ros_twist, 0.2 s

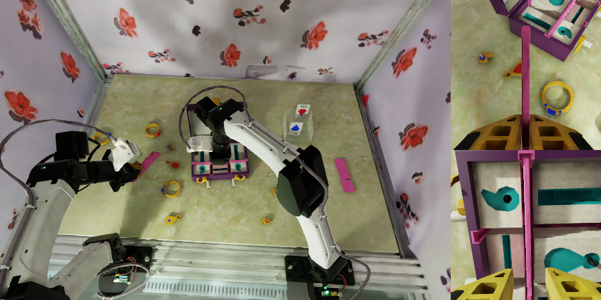R 321 24 83, -2 13 -99, 99 13 0, 22. L 239 251 149, 45 -53 -72, -76 -65 0, 4. Camera -21 -15 784, 47 2 -88, 6 -100 1

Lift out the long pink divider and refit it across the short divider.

right_twist: {linear: {x: -0.003, y: 0.003, z: -0.048}, angular: {x: 0.00, y: 0.00, z: 0.00}}
right_gripper: {position: 0.022}
left_twist: {linear: {x: 0.000, y: 0.000, z: 0.000}, angular: {x: 0.00, y: 0.00, z: 0.00}}
left_gripper: {position: 0.000}
